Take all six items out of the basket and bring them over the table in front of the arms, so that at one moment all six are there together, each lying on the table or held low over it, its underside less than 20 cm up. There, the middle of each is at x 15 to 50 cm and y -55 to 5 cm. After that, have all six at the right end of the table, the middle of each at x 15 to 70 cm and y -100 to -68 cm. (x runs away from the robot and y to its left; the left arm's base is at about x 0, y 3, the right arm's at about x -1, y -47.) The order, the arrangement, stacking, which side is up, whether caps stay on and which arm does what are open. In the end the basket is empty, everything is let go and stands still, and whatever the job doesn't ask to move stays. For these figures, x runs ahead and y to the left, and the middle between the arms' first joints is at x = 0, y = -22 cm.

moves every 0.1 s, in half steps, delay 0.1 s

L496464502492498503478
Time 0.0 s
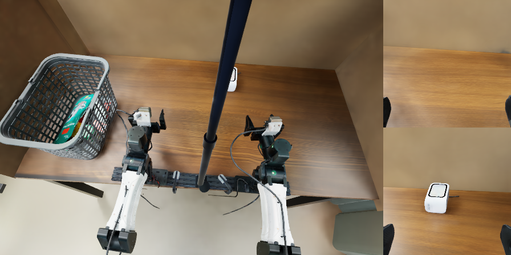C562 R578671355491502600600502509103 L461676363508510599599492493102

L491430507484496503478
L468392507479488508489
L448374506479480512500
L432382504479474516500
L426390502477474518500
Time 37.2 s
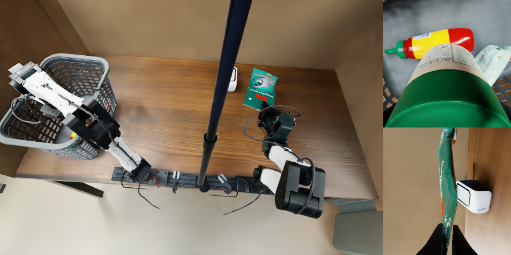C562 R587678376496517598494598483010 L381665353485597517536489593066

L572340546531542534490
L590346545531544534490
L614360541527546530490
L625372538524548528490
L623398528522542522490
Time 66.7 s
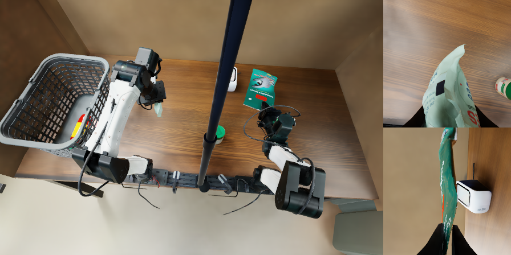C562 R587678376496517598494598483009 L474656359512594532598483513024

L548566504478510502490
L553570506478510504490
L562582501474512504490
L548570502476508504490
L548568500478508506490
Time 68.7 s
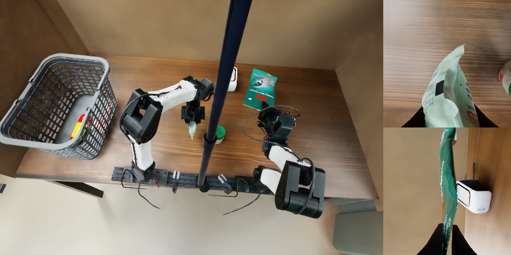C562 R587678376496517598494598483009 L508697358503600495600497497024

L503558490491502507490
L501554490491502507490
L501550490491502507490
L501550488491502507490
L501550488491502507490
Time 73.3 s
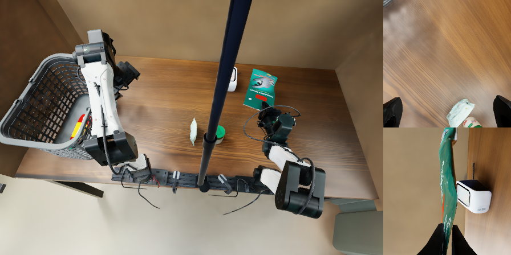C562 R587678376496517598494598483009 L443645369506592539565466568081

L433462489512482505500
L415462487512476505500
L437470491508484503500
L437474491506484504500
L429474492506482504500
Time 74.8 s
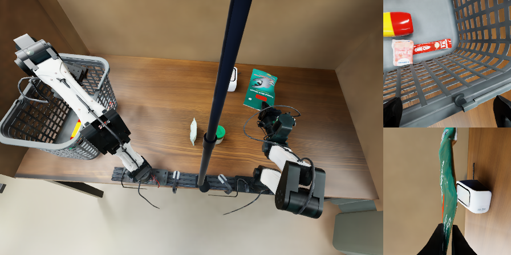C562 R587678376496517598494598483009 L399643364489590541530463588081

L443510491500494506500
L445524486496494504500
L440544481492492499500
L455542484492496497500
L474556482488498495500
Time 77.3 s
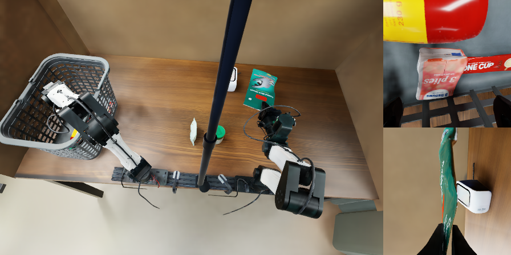C562 R587678376496517598494598483009 L392696359506598516520483596081

L498520494494502502500
L497514492494502502500
L495508492494502502500
L495502492494502504500
L494502495496502504500
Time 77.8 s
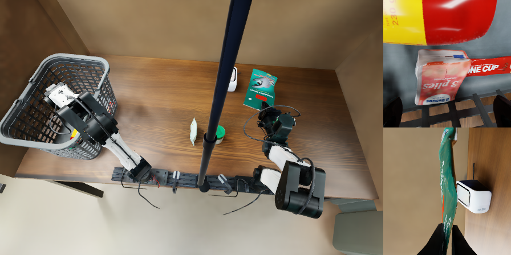C562 R587678376496517598494598483009 L392698359507599515521484596081

L494500495496502504500
L493500493496502504500
L496500494
L498500496
hold
hold
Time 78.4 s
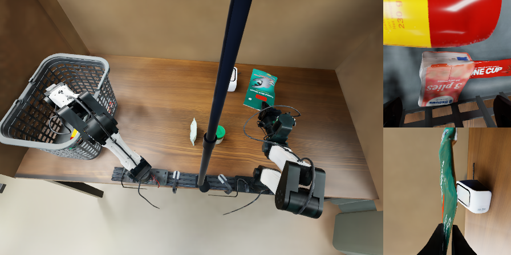C562 R587678376496517598494598483009 L392699359505599514521486597081

hold
hold
L502520498500512500500
L504540496500522500500
L506538496498520498500
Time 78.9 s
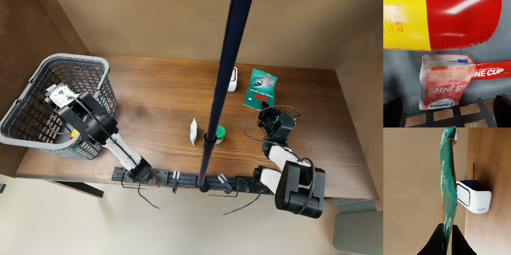C562 R587678376496517598494598483009 L392700359504599514524485596081

L506540498498514498500
L502538502500508498500
L504538500500506498500
L506534500498506496500
L506528502
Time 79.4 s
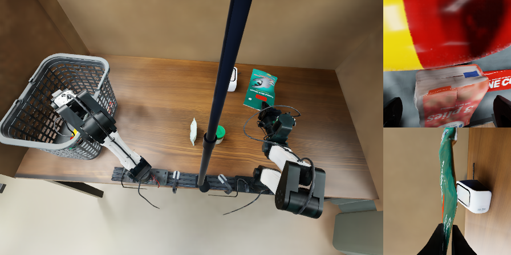C562 R587678376496517598494598483009 L392709358505599513532486594081

L502524504
L502522504
L500516504
L500512504
L496504506500498498460
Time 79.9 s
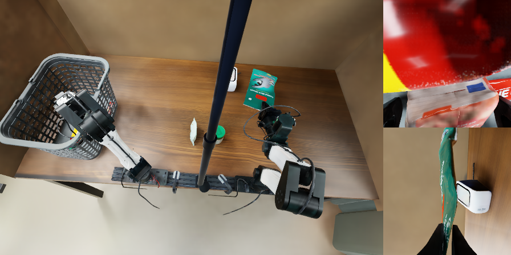C562 R587678376496517598494598483009 L392712359506599513533486593081

L493500509500498498460
L491498509502498500460
L491496509502498500460
L491496507502498500461
L491496507502498500461
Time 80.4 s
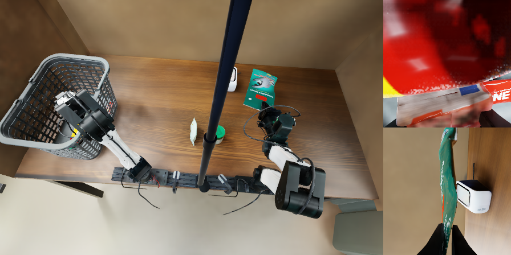C562 R587678376496517598494598483009 L392712359507599512533486593040

L491496507502498500461
L491496507
L493496507
L494496504
L496498502
hold
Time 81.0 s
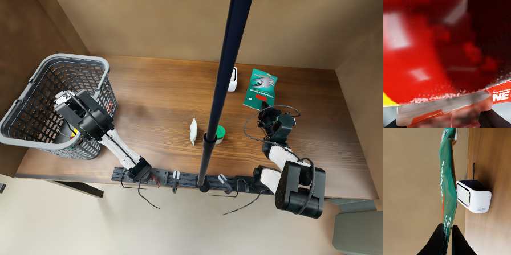C562 R587678376496517598494598483009 L391712360506599512533486593040

hold
hold
L494460500
L486422501
L477384508509498511490
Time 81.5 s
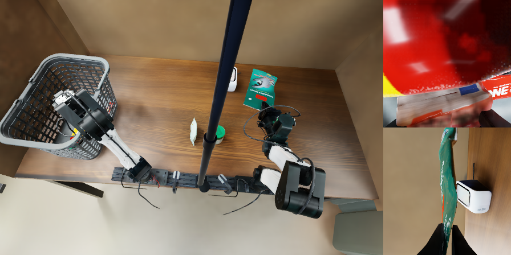C562 R587678376496517598494598483009 L392708359510599510533488594040

L471364508516496521490
L474346504520494524490
L474334506522492528490
L476336504523490530490
L482340503522490528490
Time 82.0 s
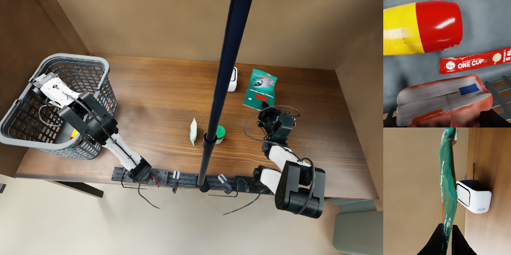C562 R587678376496517598494598483009 L388684361500598517533484593040

L484342499522490528490
L486340499522490528490
L498340500522492528490
L508340503524494528490
L537350511524500526490
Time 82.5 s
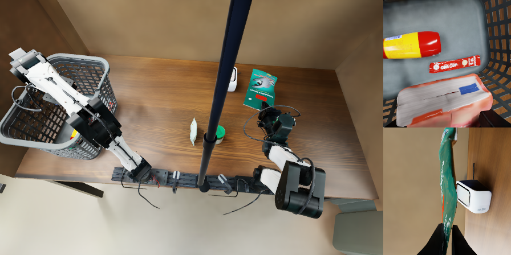C562 R587678376496517598494598483009 L385652362483594531531476592040

L564360519524506526490
L584398523520514518490
L586430519517516515490
L586454517513518509490
L563472509509512507490
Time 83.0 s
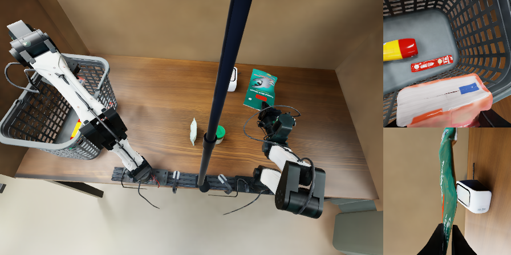C562 R587678376496517598494598483009 L399633368477587544543469584040

L565492509504514504490
L573506510504518502490
L586508517504522502490
L565500507504516502490
L565506507504516502490
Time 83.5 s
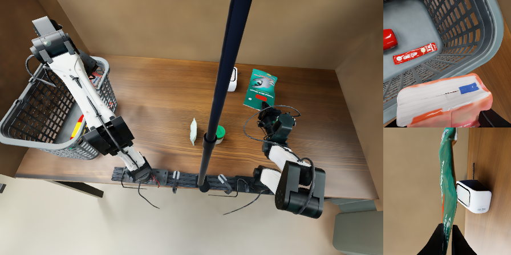C562 R587678376496517598494598483009 L412633372483586548554468578040

L569514510504518502490
L583522513502524500490
L561514505502518500490
L561516505502518500490
L569522508502520500490
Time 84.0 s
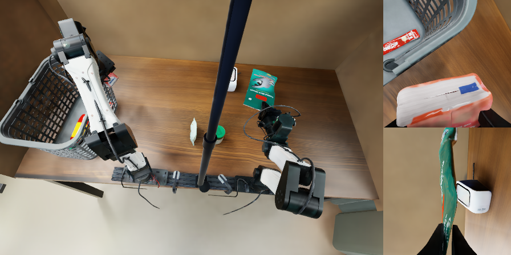C562 R587678376496517598494598483009 L426637375490586550564467569040

L583528511500524500490
L560520503500518500490
L556522503500516500490
L563524505500518500490
L579530506500524500490
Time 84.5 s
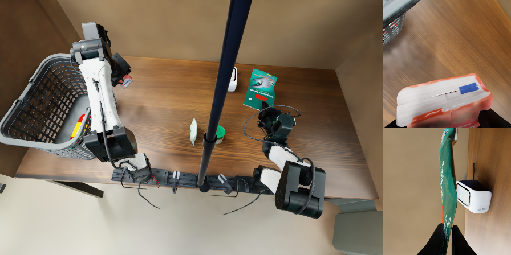C562 R587678376496517598494598483009 L439642379500587549574467559040

L556522501500516500490
L556524499498516500490
L562528501498518502490
L575538504496522500490
L552530500498516500490
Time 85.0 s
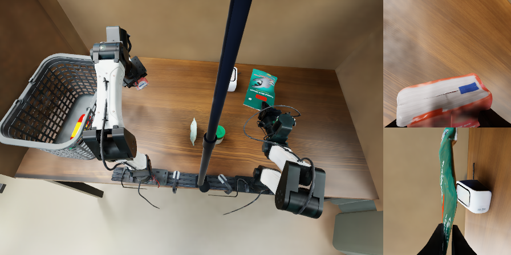C562 R587678376496517598494598483009 L454648381508588547582467547040

L550534500496514502490
L560542501494516502490
L573550504490520503490
L550544502492514503490
L548548502490512503490
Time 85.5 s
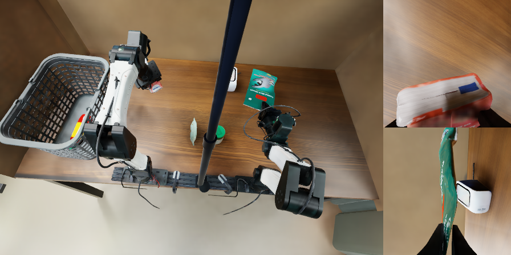C562 R587678376496517598494598483009 L467654382515589542588469536040

L554550502490514503490
L568558502488518505490
L550550500490512505490
L548550498490510505490
L552550500490512505490
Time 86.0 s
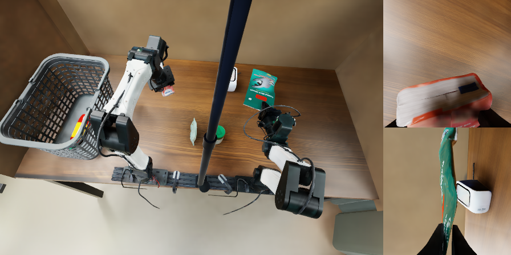C562 R587678376496517598494598483009 L479661384518592535592471527039

L566560499487516507490
L548552498489510507490
L546550498491510507490
L550546500493510507490
L564556499491514509490
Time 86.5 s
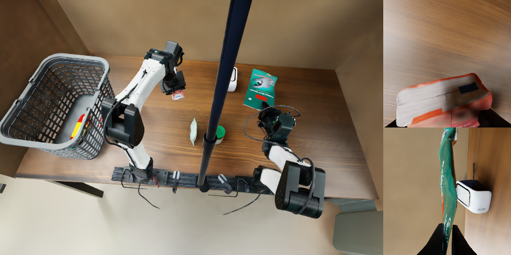C562 R587678376496517598494598483009 L491670384519595526595476520039

L548544500493510507490
L546538504495508506490
L553534508496508506490
L567542509497512508490
L551534506496508506490
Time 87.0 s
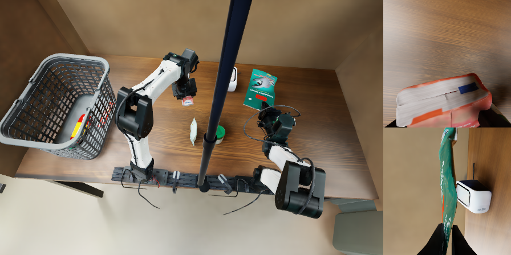C562 R587678376496517598494598483009 L504682383515598514598483512039

L549534506496508506490
L555534510499508508490
L567544507497510508490
L550536502497508508490
L546536502495506508490
